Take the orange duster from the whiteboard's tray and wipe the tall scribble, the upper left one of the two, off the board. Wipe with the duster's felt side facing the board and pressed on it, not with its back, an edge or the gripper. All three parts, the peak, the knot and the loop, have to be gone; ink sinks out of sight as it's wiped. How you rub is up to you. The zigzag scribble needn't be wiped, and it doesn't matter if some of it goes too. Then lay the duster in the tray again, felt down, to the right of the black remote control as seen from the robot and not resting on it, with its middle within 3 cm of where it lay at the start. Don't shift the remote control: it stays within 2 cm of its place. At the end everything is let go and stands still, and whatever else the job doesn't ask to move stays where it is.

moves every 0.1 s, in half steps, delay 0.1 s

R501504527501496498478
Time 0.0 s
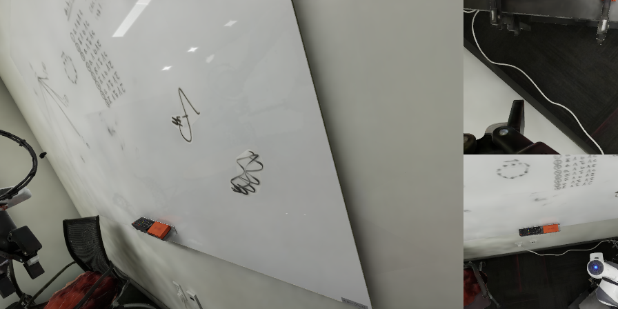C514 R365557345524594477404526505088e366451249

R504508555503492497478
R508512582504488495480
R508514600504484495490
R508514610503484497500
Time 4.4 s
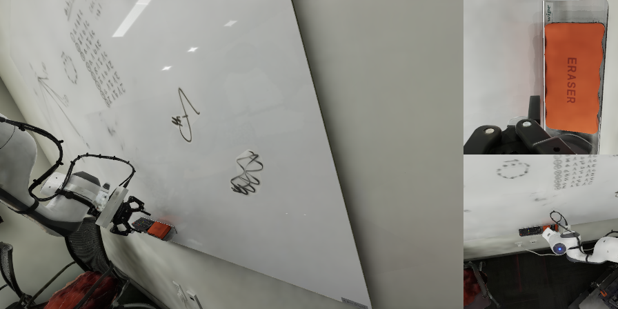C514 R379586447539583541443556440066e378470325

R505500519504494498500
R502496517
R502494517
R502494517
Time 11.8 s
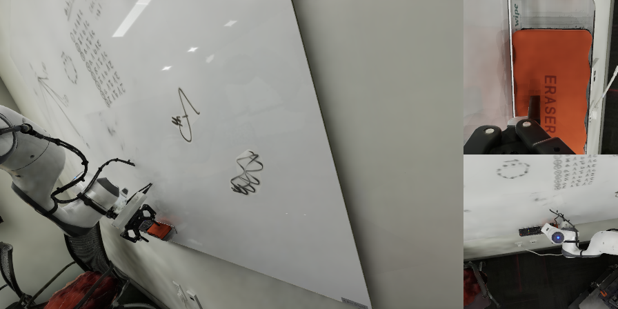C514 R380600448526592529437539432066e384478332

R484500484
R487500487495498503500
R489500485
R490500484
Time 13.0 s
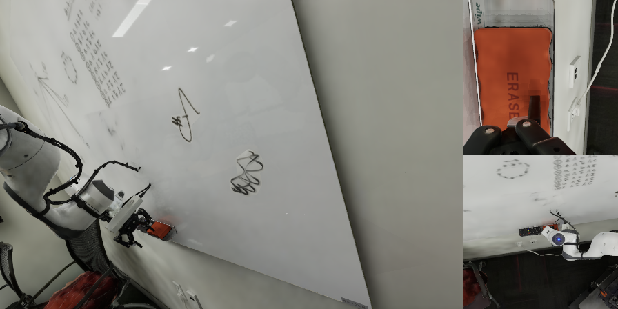C514 R376601443523594526436534431066e384477331

R501512498
R501518498
R500520500
R499524502
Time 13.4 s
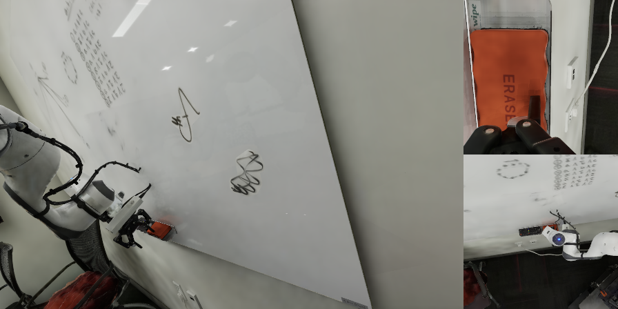C514 R375602443523594525437534430066e384477331

R499528504
R496528505
R495530503
R492528504
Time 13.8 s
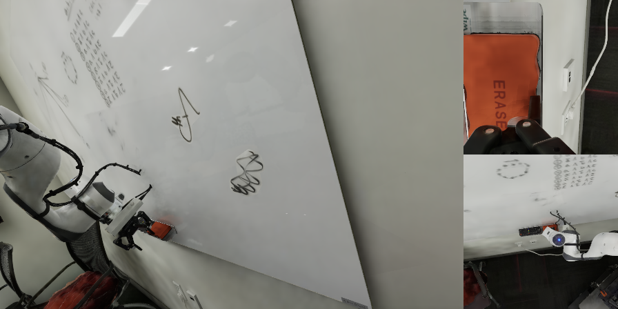C514 R375603441522594524437533430066e385477331

R490530502
R487528500
R487524500
R489520504
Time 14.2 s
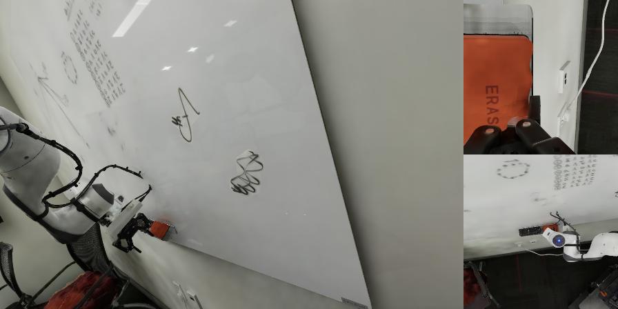C514 R374605439522595523437532429066e384477331

R492516509506502499500
R494512513507502498500
R496510515507502498500
R497510516507504498500
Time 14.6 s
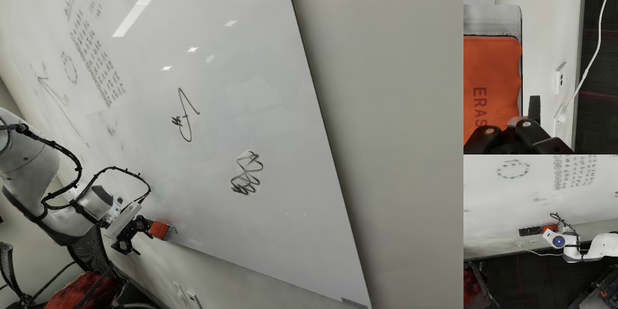C514 R373605438522595523437532429066e384477331

R497510516507504498500
R499510514506502499500
R498510512
R500508510
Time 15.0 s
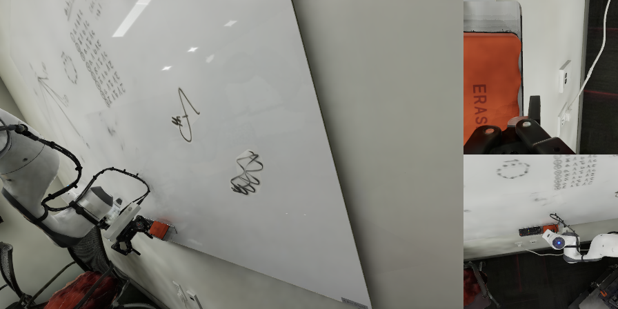C514 R373606439523594524437534430066e383477331

R501504508
R501500508
R499498507
R499498504
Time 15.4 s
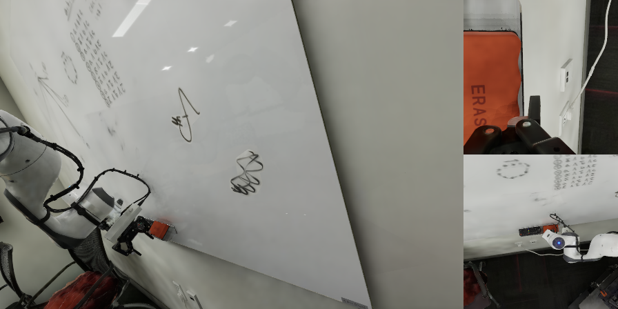C514 R373607440523594525437534430066e383478332

hold
hold
hold
hold
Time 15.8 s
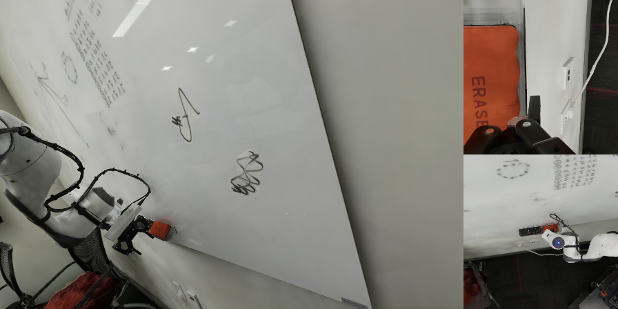C514 R373607441523594526437534431066e383478332

R499478494
R496458492
R498438493503500497500
R501424493504500495500
R513426497509500489500
R524434502510502485500
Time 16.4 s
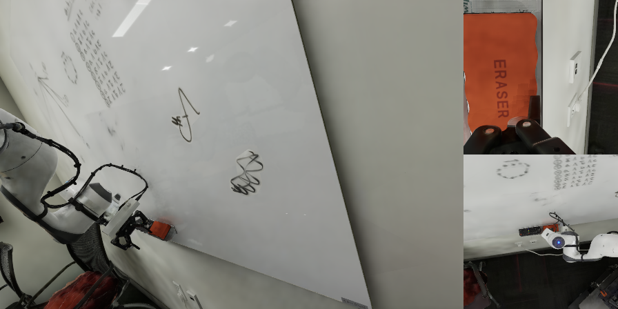C514 R373602443523593528437536431066e383476331

R527456496510502485500
R526472493507502485500
R524482493507502488500
R521486494506502489500
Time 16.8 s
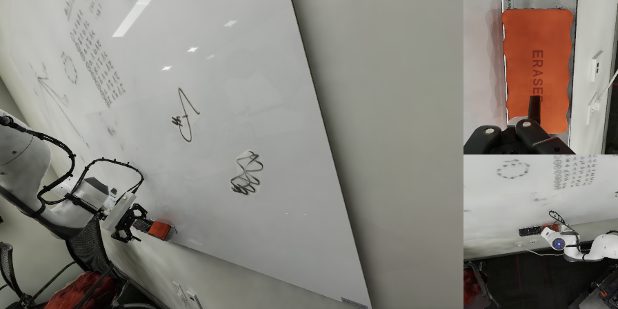C514 R375595446529589534440545434066e381474329

R518486497508502491500
R514484496505502494500
R508484494
R505484494
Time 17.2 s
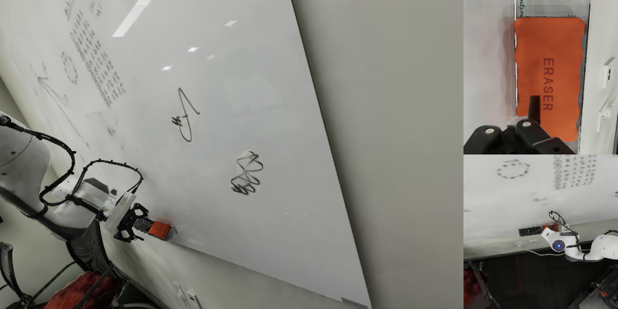C514 R378595447533587536442549435066e380474329

R504486493
R504486493
R504486493
R502488491
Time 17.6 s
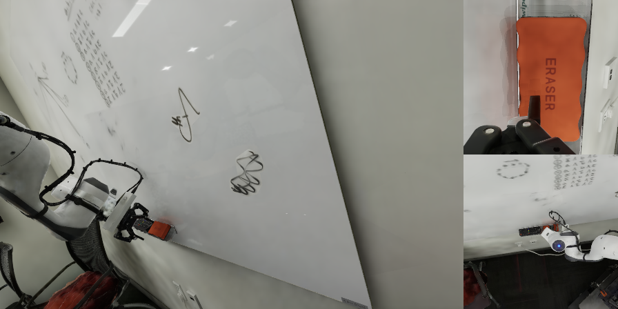C514 R378595447533587536442549435066e380474329

R502492491
R502496488
R500500490
R501502493
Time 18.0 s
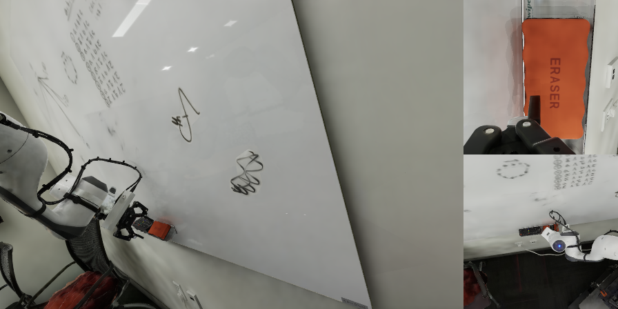C514 R378593447534587537442550436066e379473328

hold
hold
hold
hold
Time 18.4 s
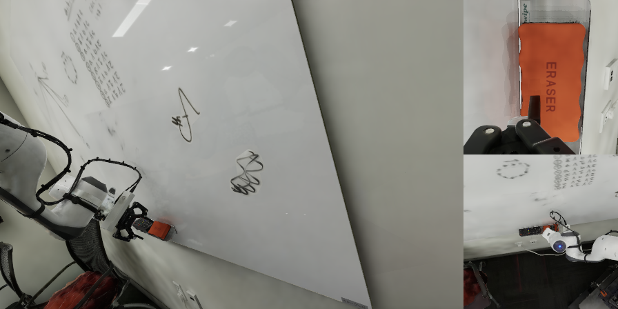C514 R378593446534587537442550436066e379473328

R510498513
R522498523
R527498530
R529498537
R523510535
R516522534
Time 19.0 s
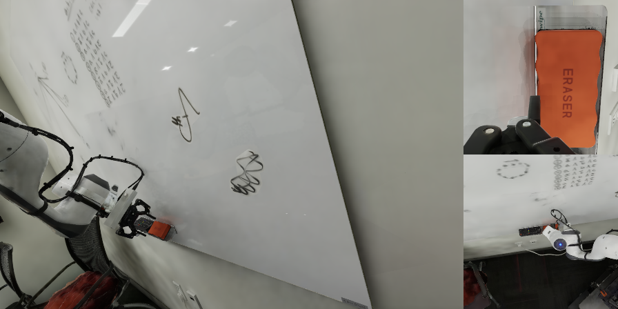C514 R382591448535586537441551437066e380473328

R510532532
R509538530
R509538530
R509536530
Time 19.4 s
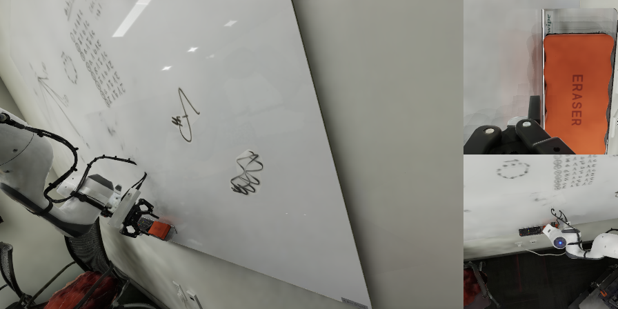C514 R384593449535586537441551438066e381474329

R507534532
R507532532
R506526528
R504526527
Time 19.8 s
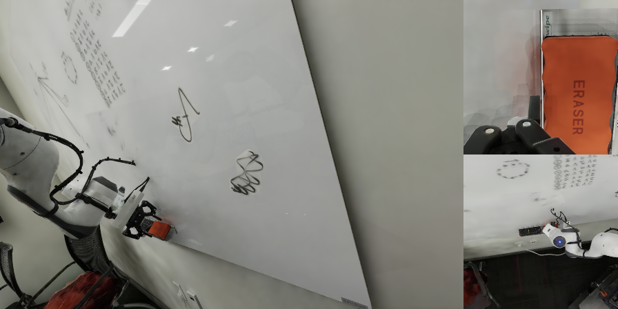C514 R385596450535586537440550438066e381476331

R504526524
R501528521
R499530520
R498526519
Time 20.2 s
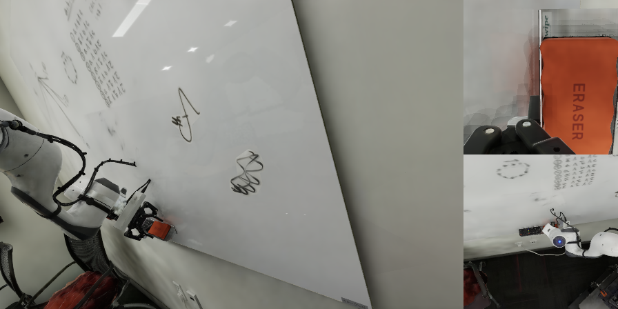C514 R385598451535586537441550437066e381477332

R499522520
R499516520
R499514520
R499514520
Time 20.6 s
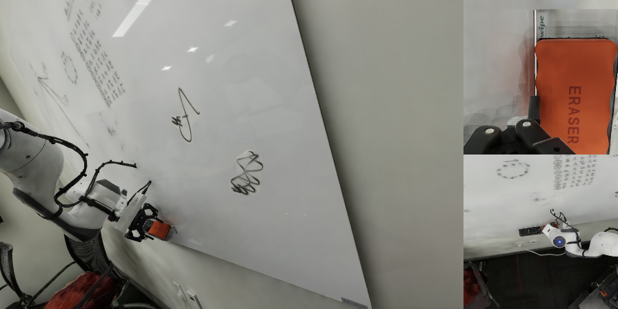C514 R385599450534587537441550437066e382478333

R499514520
R499514520
R499512514
R498508509
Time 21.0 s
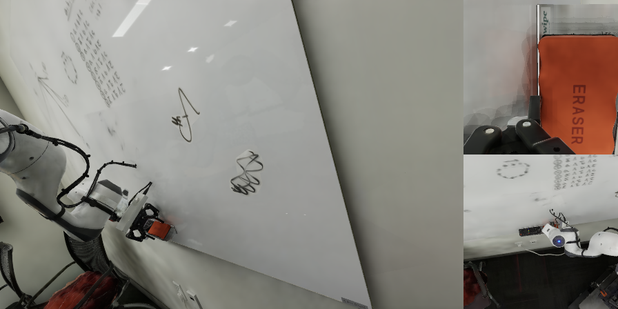C514 R385601452534587537441550436066e382479334

R501500506
R502498504
R502498504
R503498503
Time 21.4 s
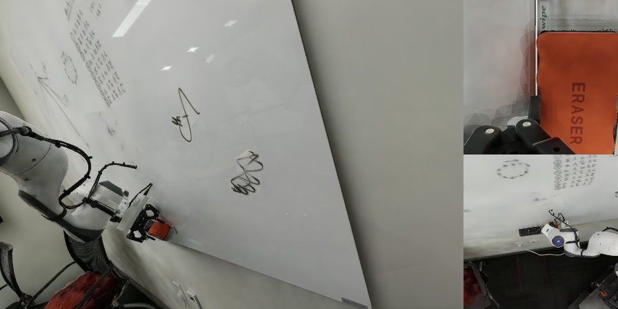C514 R385602452534587537442550436066e382480334

R500494500497500503500
R495492496495500506500
R494490495494500508500
R495488493494502508500
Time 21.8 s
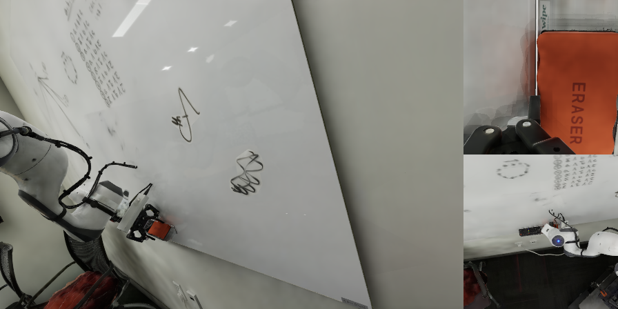C514 R384601453533587536442549435066e382480334

R496490492495502506500
R498492493495502503500
R502488494495502503470
R505484497495504503470
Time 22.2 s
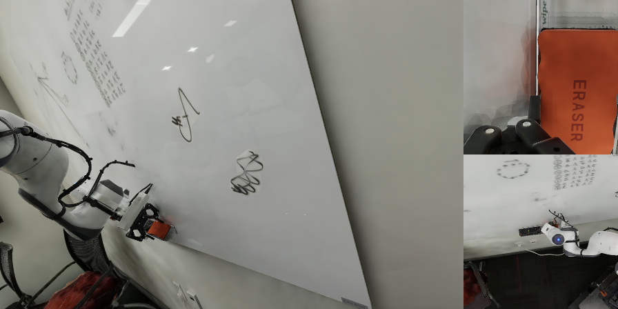C514 R384601453531588536441547434066e383480334

R505484494496504502472
R502490488496504502482
R499476486496504502482
R497462485496504502482
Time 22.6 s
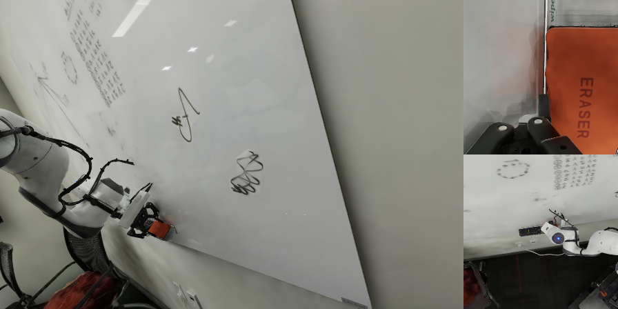C514 R384600454531588536441547434054e383480334

R498464483
R501466483
R504472480
R505478478494504501490
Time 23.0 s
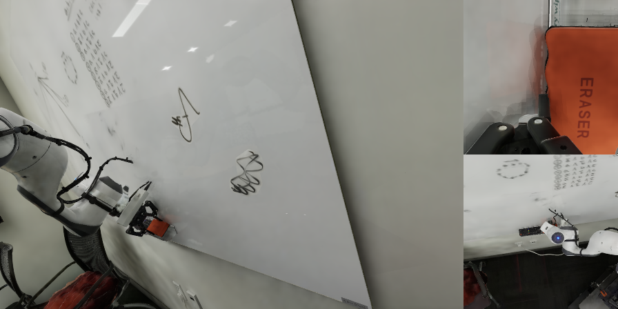C514 R383598455530588536441547434054e383480334

R506480477494504501490
R506480477494504501490
R505482478
R502486481
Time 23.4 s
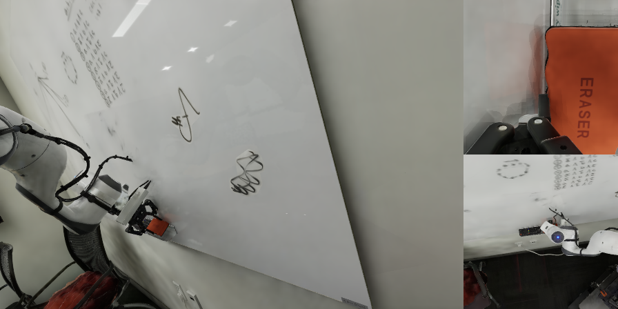C514 R384596454530589535440546434054e383479333

R501494483
R499502486
R495506491
R494506495
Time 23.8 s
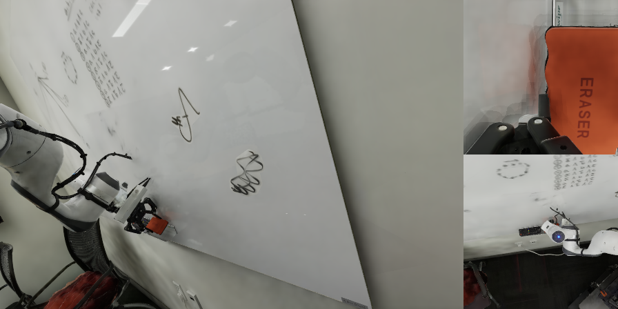C514 R385594452531589533440545434054e384477332

R494504501
R497502503
R499500504
R499500504
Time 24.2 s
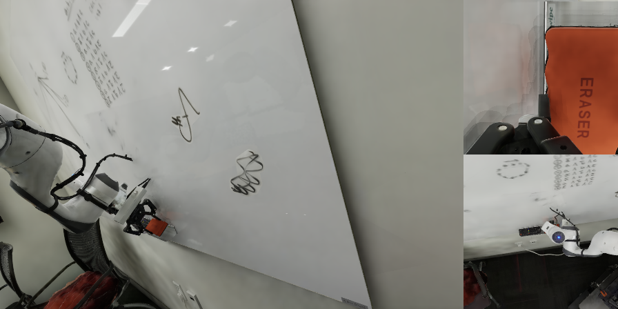C514 R384595451530589533440545434054e383477331

R499500504
R499500504
R499500504
R499500504
R499500504
R499500504
R499500504
R499500504
R499500504
R500488500509502495490
R499474494518504491490
R511452480528508484490
R518434463536510481490
R531416443542512480490
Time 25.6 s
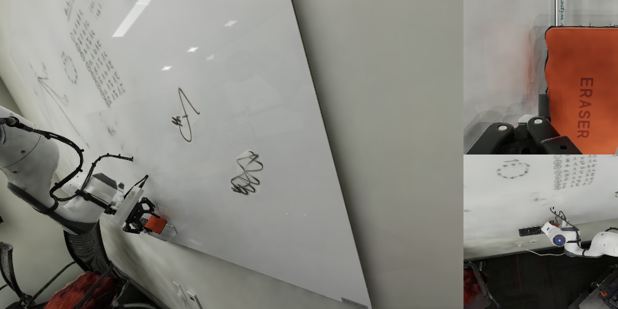C514 R384592453535585540441553440054e381475330

R540406429546514481490
R550400417547514484490
R557398409547514487490
R566398404546514488490
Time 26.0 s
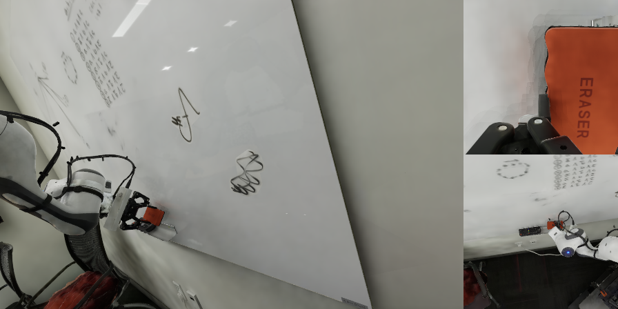C514 R389581448545571555444570455054e377467322

R574396400546516488490
R581394398547516487490
R581392398549516488490
R581392398547514490490
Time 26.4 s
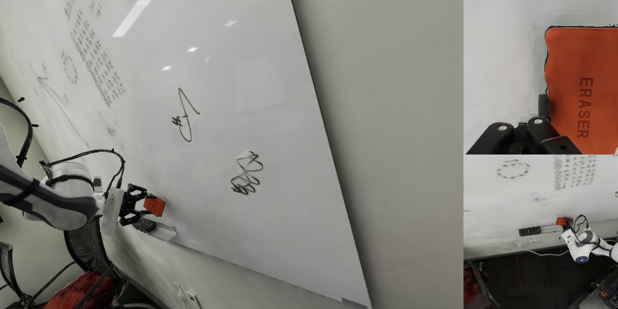C514 R401565436554552567446582480054e376457306

R581394398546512491490
R585394399548512493490
R588396399546512494490
R590398400547510497490
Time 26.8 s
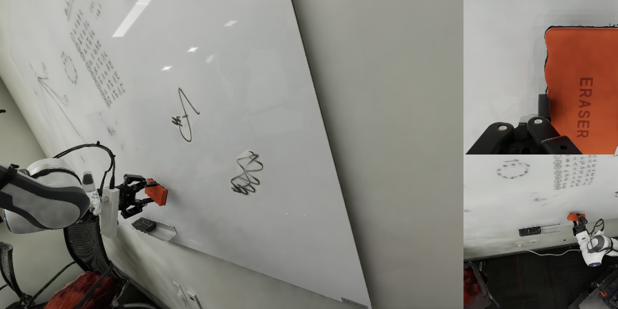C514 R413552426560535572449586500054e376452293

R590400403547510497490
R589402405547510500490
R587404406547508500490
R588404409549508504490
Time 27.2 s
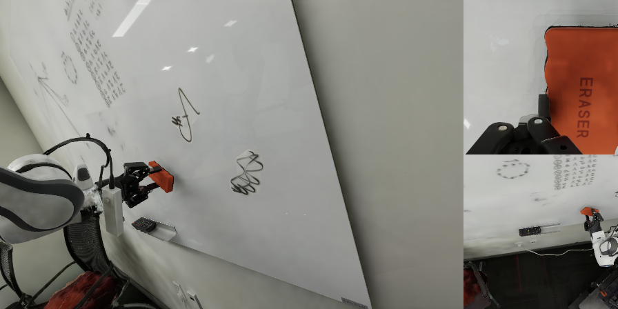C514 R429536412566516573451583526054e377449277

R588406412549508507490
R585410419550506512490
R578416427550504515490
R550442448535500511490
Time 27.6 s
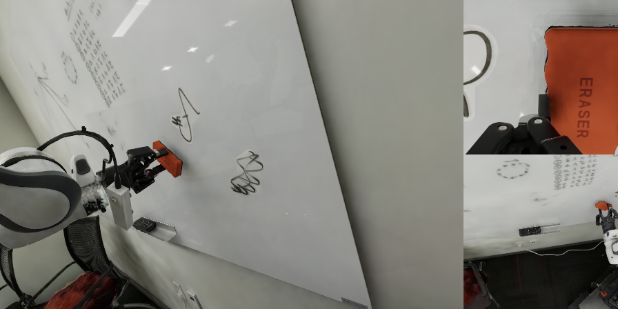C514 R444523400570502571450572548054e378448265

R524466468522498505490
R503484484512496502490
R495492493507496498490
R495496496504496498490
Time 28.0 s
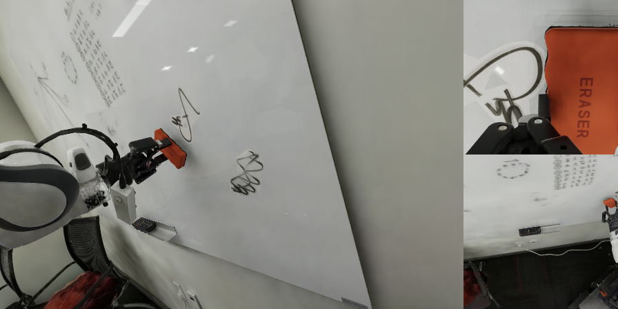C514 R449518396572498570448565556054e377449260

R497496497
R497496497
R500496497
R501496496
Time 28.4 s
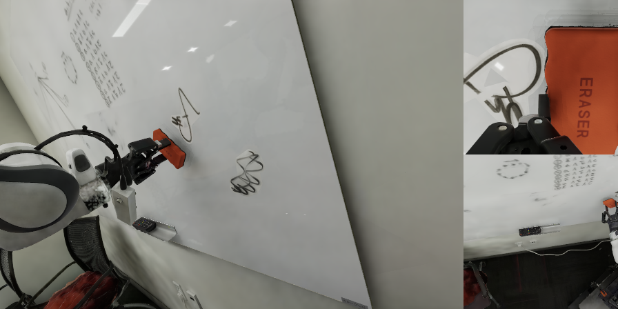C514 R448518396570496571447564556054e377449259

R503498497
hold
hold
hold
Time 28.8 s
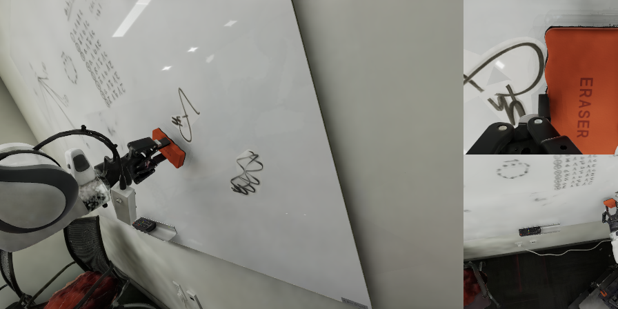C514 R448517395570496571447564556054e377449259

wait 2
R512496505497498500490
R524490509493494502490
R532484511493496502490
R537480515495496503490
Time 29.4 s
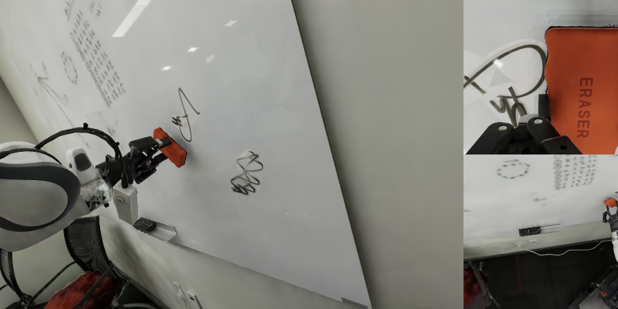C514 R450517395569496572447565555054e378449258

R533480517
R529486519
R525490520
R523494522
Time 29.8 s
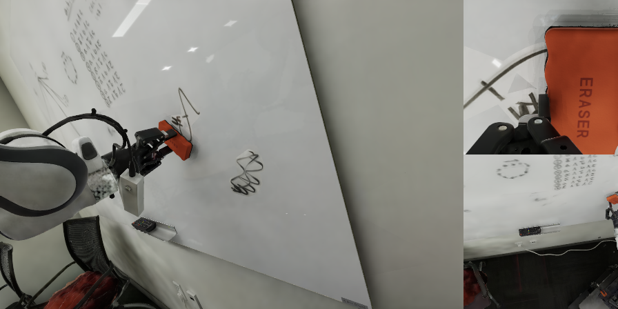C514 R455513395569496572447565554054e378449258

R522498523
R522500523
R522502521
R520500519
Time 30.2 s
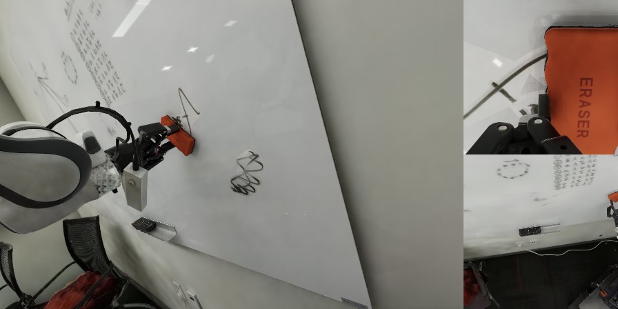C514 R457511395569496572447565554054e378449258

R521498515497500503490
R525492510
R533484501499502502490
R541474495
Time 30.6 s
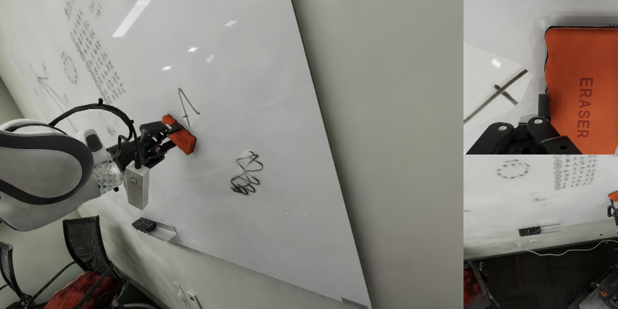C514 R458511396569497573446565554054e379449258

R550462487
R559452479
R564440472
R564434472
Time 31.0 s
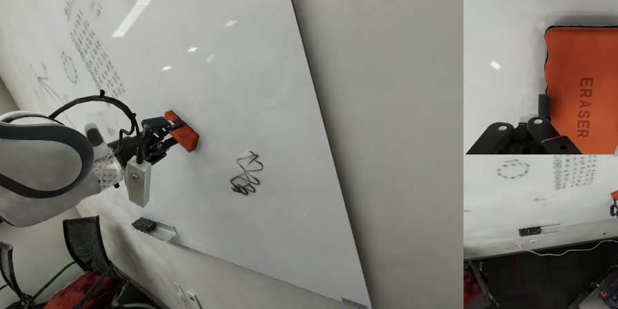C514 R462509393568498573446565553054e378450255

R567430469
R567428469e521510462
R567428469e549518444
R565428471
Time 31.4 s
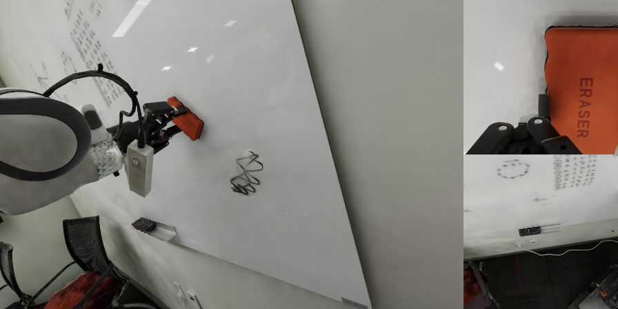C514 R468502387569498572445564554054e379451249

R563428471
R561428473498502493490
R552436481498502493490
R543446489498502493490
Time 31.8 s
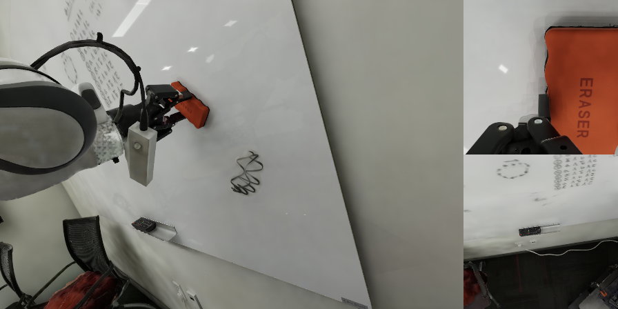C514 R475495381569498572445563555054e387455239

R530458501498500493490e530512489
R521470509495500493490e528506497
R516476516495500493490
R514476514495500493490
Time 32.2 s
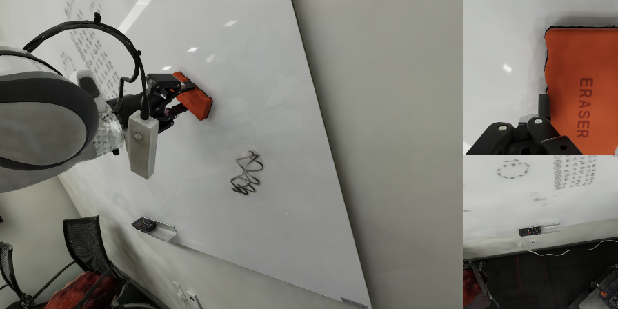C514 R478492378570497572445563556054e389457235

R514476514497500495490
R514476514497500495490
R514476514497500495490
R514476514497500495490
R498484512497500495490
R485492509497500495490
R471500507497500495490
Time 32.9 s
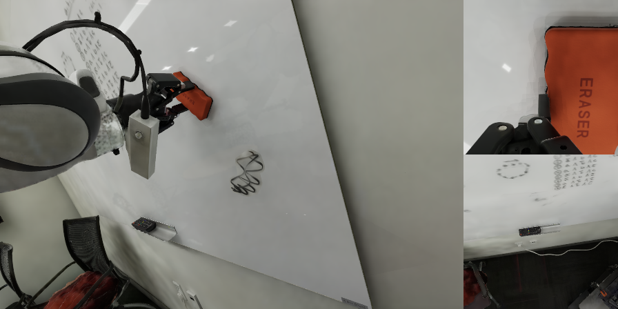C514 R478492378570497572445563555054e390458234

R456508503497500495490e515520469
R449514502489502491490e511520468
R446518502483502489490
R439528512477500487490
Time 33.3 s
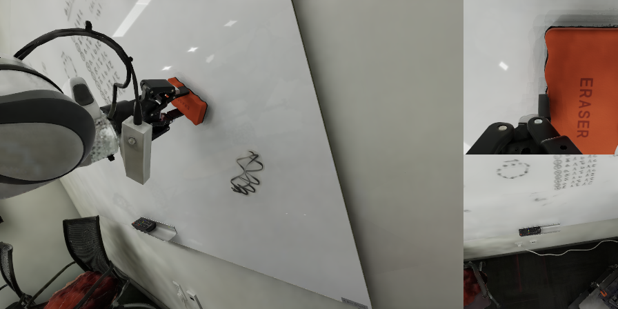C514 R473494379569497572447565554054e391459232

R430536522473498486490
R429542530470498486490e493492512
R431548537469498487490e495486525
R434552542469498490490
